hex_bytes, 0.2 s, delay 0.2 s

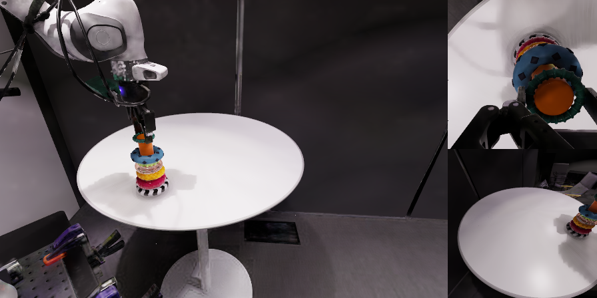R -235 293 611, -1 100 1, -65 -1 76, 65. Camera 482, 0 48 88, 100 0 0

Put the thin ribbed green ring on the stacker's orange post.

80480084D800800800B6F
